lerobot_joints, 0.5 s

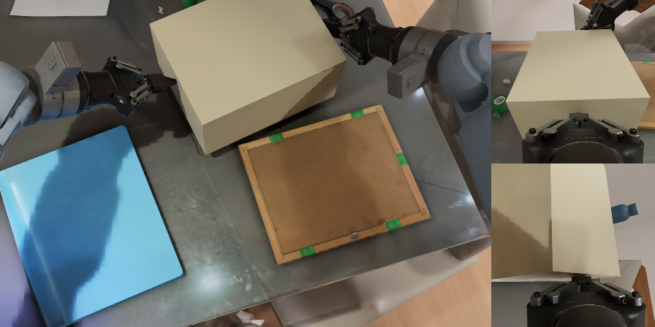R joints 2 74 -14 47 -29 28 -38, 789 12 143, 53 72 -45, 46 20 86, 0. L joints 148 32 -102 -69 -67 6 46, 656 242 147, 44 -69 -58, -87 -49 -8, 0. Camera 174 93 1028, 37 2 -93, 6 -100 0
{"right_j1.pos": 1.8, "right_j2.pos": 74.4, "right_j3.pos": -13.6, "right_j4.pos": 47.2, "right_j5.pos": -29.0, "right_j6.pos": 28.2, "right_j7.pos": -38.3, "right_grip.pos": 0, "left_j1.pos": 148.1, "left_j2.pos": 31.6, "left_j3.pos": -102.5, "left_j4.pos": -69.1, "left_j5.pos": -67.3, "left_j6.pos": 5.6, "left_j7.pos": 45.9, "left_grip.pos": 0}

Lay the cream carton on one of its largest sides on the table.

{"right_j1.pos": 5.4, "right_j2.pos": 78.6, "right_j3.pos": -19.8, "right_j4.pos": 41.9, "right_j5.pos": -29.5, "right_j6.pos": 30.2, "right_j7.pos": -31.3, "right_grip.pos": 0, "left_j1.pos": 149.2, "left_j2.pos": 36.3, "left_j3.pos": -103.7, "left_j4.pos": -60.7, "left_j5.pos": -68.5, "left_j6.pos": 1.5, "left_j7.pos": 50.7, "left_grip.pos": 0}
